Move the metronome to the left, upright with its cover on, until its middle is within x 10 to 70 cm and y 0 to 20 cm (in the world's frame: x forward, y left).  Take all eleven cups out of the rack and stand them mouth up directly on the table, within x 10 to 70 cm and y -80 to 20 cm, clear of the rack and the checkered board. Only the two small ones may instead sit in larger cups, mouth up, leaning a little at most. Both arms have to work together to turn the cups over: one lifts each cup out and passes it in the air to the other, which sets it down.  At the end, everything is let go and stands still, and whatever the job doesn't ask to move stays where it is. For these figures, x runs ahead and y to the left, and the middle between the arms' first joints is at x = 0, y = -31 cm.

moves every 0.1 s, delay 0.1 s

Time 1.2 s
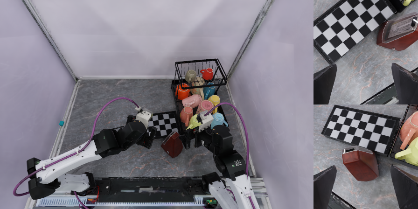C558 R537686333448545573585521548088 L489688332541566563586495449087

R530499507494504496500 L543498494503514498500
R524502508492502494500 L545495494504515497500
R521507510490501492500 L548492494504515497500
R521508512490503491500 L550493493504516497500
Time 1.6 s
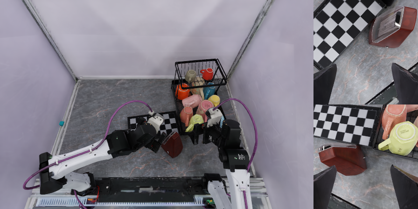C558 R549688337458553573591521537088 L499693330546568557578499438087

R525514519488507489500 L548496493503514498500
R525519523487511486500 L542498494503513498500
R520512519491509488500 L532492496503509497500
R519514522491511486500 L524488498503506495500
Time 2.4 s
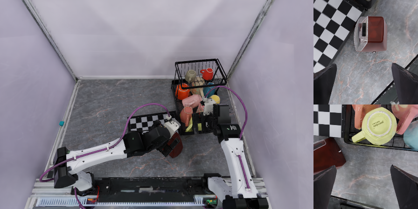C558 R558701348481579559597509520088 L512697327551570550568503427087

R509502521498510491500 L511486501502502494500
R507502519499509492500 L507492500501501496500
R507498516500508494500 L504498499
R504496515501507495500
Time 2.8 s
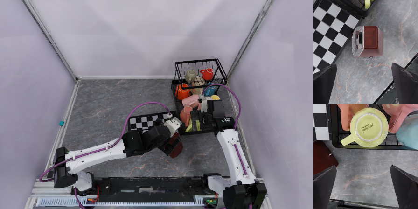C558 R560706351491584554599501514088 L515693328555566551567501426087

R502495515502505496500
R500496514501504497500
R500497514501503497500
R500497514501503498500
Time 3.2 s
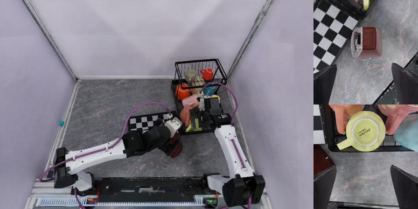C558 R561707354496586551599498511088 L515693327556566550567500426087

R500495512502503498500
R500494509503503499500
R500491508504502499500
R500491508504502499500
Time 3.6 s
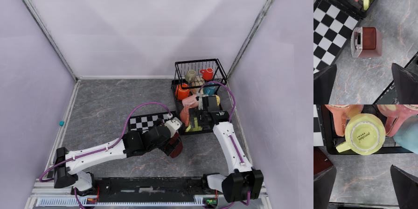C558 R561709355497587550599497510088 L515693327556566550567500426087

R500491508504502499500
R500491508504502499500
R500492507503502500500
R501495505
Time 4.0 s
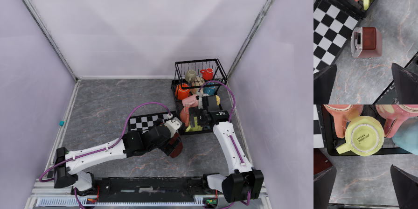C558 R560707356498586551599496509088 L515693327556566550567500426087

R501499502
hold
hold
hold
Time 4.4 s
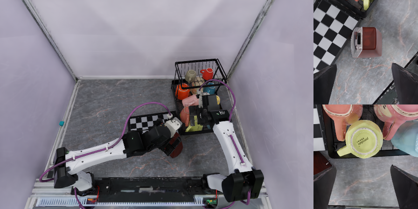C558 R561706357499585553600496508088 L515693327556566550567500426087

L507509504501501500500
L516517507
L522525513
L524531516
L520527517
L516521517501501500500
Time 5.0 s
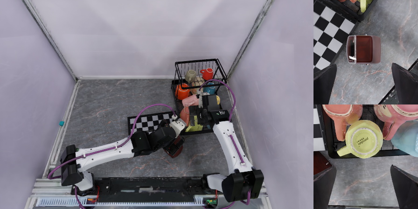C558 R561706357499585553600496508088 L521700330555567550567501426087

L511514515
L507512512
L505506508501502500493
L503502506501502500493
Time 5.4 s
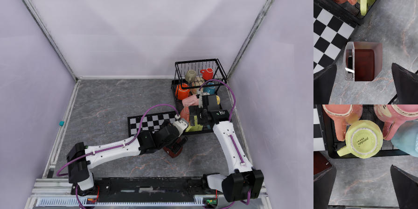C558 R561706357499585553600496508088 L524706333555567550567501426087

L501501505501501500494
L501501504
L501500504
L501501504
L501501504501501500486
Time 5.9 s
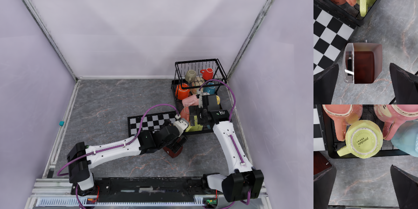C558 R561706357499585553600496508088 L525706333555567550567501426081

L500501503500501500486
L500501501500501500489
hold
hold
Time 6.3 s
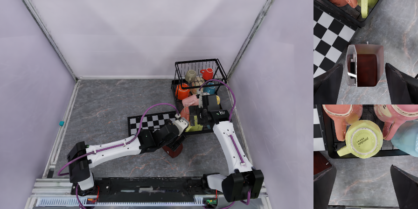C558 R561706357499585553600496508088 L525706334555567550566501425067

hold
L499501499500500501487
L499501499500500501487
L499501499500500501490
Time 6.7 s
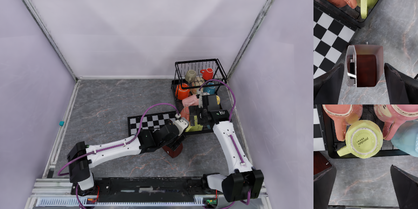C558 R561706357499585553600496508088 L525706334555566550566501425059

hold
hold
hold
L499501499499500500482
L499501499499500500482
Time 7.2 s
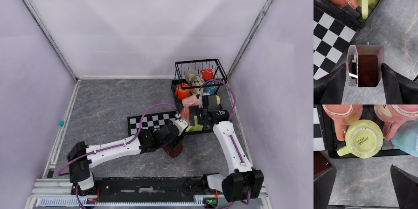C558 R561706357499585552600496508088 L525706335555566550566502425054

L499501499499500500483
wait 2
L496494498499499502490
L492488496498499504490
L486477494496499505490
L481465492494498504490
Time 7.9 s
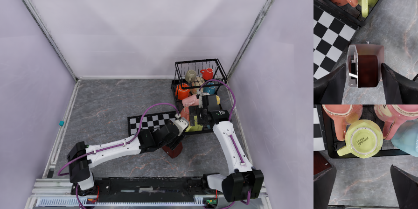C558 R561706357499585552600496508088 L524706334554568549566502425054

L472452497494497501490
L467439502494495497490
L463437514496494493490
L460434521499493490490
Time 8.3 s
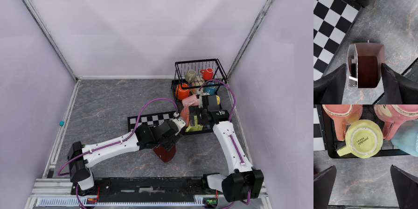C558 R561706357499585552600496508088 L515703332545579542567502425054

L463435522501493488490
L465441522502495489490
L467447523503496489490
L469453524504497490490
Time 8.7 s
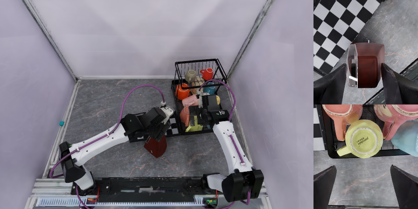C558 R561706357499585552600496508088 L503695338541581541573497432054

L466455527506497491490
L463457532508496492490
L463458535510496493490
L461459538512496493490
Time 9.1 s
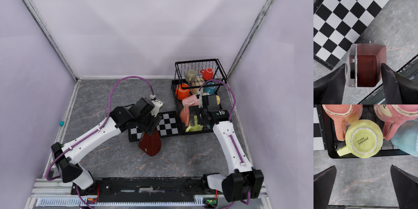C558 R561706357499585552600496508088 L493693344541583537576490436054

L461461540513496494490
L462462539514497495490
L464464537513497494490
L468466532512498493490
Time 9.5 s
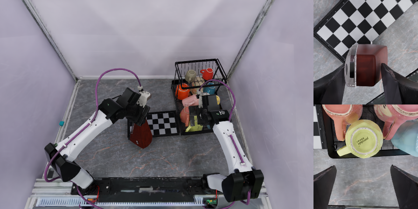C558 R561706357499585552600496508088 L479692355536583542581494442053

L471466529511499492490
L470466528511499492490
L470466529512499493490
L471466529512499493490
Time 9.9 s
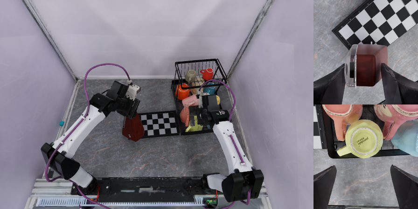C558 R561706357499585552600496508088 L467692364533583545585495447053

L471467530513499493490
L471467531513498493490
L472467532513498494490
L472467534514498494490
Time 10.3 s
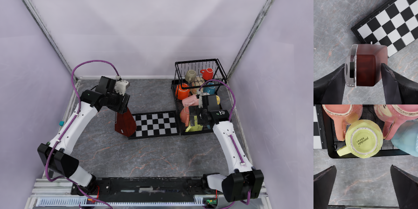C558 R561706357499585552600496508088 L454692371530583547588495452053

L472468537514498494490
L472470537514498495490
L471472538514498496490
L471471539515498496490
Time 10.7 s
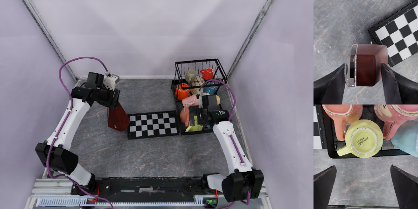C558 R561706357499585552600496508088 L442691378527582551591495458053

L471469539515498496490
L470468540515498496490
L469467540516498497490
L470468539516498497490
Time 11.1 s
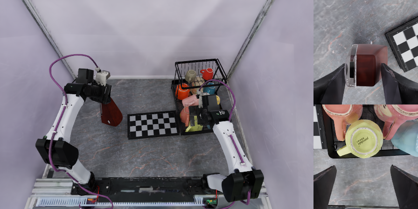C558 R561706357499585552600496508088 L430692385524581554593496465053

L469469538516498497490
L468469539516498498490
L468469540516498498490
L467469540516497499490
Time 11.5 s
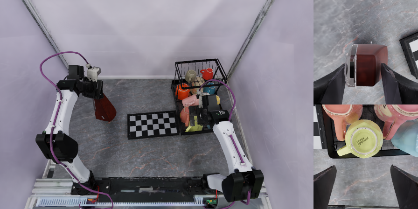C558 R561706357499585552600496508088 L418693393520580557596496471053

L467469540516497499490
L467469539516497499490
L466470540517497499490
L465471540517497499490
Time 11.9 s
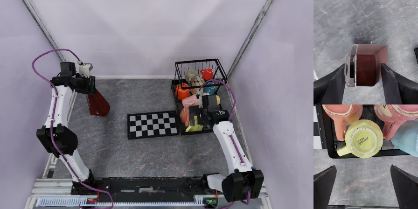C558 R561706357499585552600496508088 L407694401516579560597497478053

L465471540517497500490
L466472541518497500490
L466474541518498501490
L467475541519498501490
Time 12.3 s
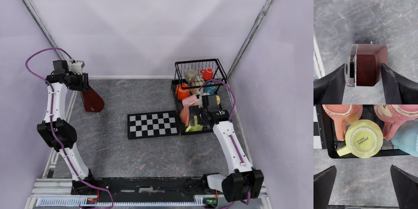C558 R561706357499585552600496508088 L395697409512577562599497485053

L478470534518500501490
L481472531518500502490
L486471529518501502490
L486472529518501502490
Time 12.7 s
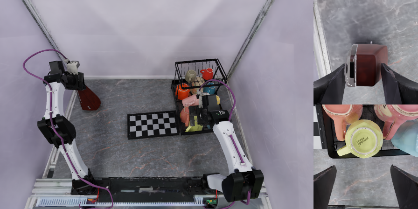C558 R561706357499585552600496508088 L386702414509576564599497489053

L486474529518501502490
L488472525517501502490
L491477520514501502490
L494480516512501502490
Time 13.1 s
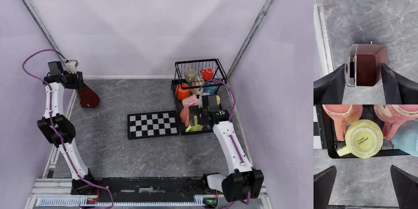C558 R561706357499585552600496508088 L383703418508573568599498490053

L497483514511501501490
L497486512510501501490
L497488510509501501490
L497491507507501501490
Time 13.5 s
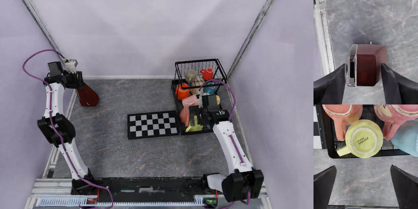C558 R561706357499585552600496508088 L383703420508571570599499489053

L497492504505501501490
L497492502504500500490
L498491501504500500490
L498492501504500500490
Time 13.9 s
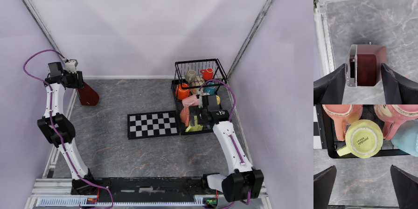C558 R561706357499585552600496508088 L383704421509569572599499489053

L498492500504500500490
L498492500503500500490
L498491500
L498492500
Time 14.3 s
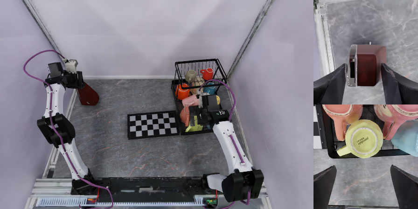C558 R561706357499585552600496508088 L383704421509569572599499489053

L498492500
L498492500
L499492501
L499492501
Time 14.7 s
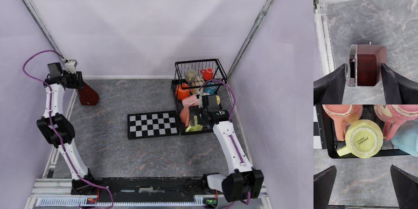C558 R561706357499585552600496508088 L382704421509568573599499489053

L499492501
L499493501
L499493501
L499493501
L499493501
L499493501
L499493501
L499493501
L500493501
L499493501
L499493501
L500494501
L500494501
L500494501
L501494501
L501494501
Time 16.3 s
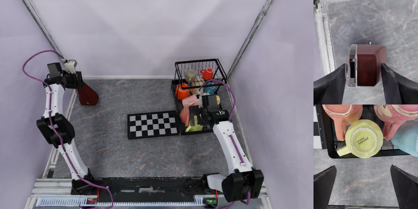C558 R561706357499585552600496508088 L382704421508568573599499489053

L501494501
L501495501
L501496502
L501498502
L501501502
L501503502
L501505502
L501506502
